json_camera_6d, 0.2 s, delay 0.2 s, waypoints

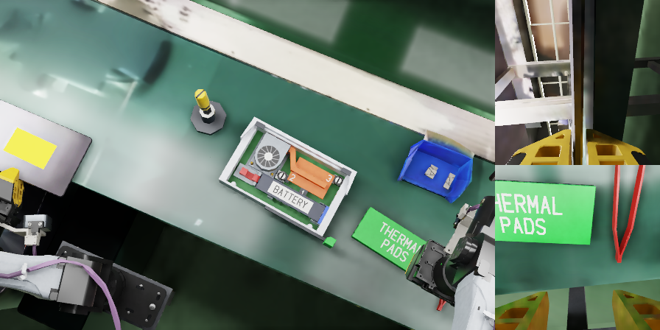R 293 178 945, 0 24 97, 87 47 -11, 40. L -416 19 1076, 38 -88 28, -6 28 96, 5. Camera 1064, 0 -24 -97
{"right": {"position": [0.293, 0.178, 0.945], "rotation": [0.487, -0.848, 0.208, 0.873, 0.474, -0.115], "gripper": 0.040}, "left": {"position": [-0.416, 0.019, 1.076], "rotation": [0.923, 0.380, -0.053, -0.059, 0.276, 0.959], "gripper": 0.005}}

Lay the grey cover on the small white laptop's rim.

{"right": {"position": [0.293, 0.178, 0.945], "rotation": [0.488, -0.846, 0.212, 0.873, 0.476, -0.108], "gripper": 0.040}, "left": {"position": [-0.414, 0.014, 1.053], "rotation": [0.922, 0.380, -0.070, -0.041, 0.276, 0.960], "gripper": 0.000}}
